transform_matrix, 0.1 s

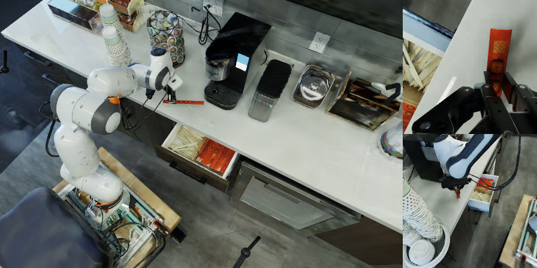R 554 115 50, 3 -11 -99, 77 64 -5, 19. Camera 36 -515 1198, 36 30 -89, 65 -76 1
matrix: -0.638 0.770 0.031 0.554 0.763 0.637 -0.108 0.115 -0.103 -0.045 -0.994 0.050; gripper: 0.019

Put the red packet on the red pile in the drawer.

matrix: -0.728 0.684 0.048 0.529 0.679 0.729 -0.086 0.077 -0.094 -0.030 -0.995 0.052; gripper: 0.000
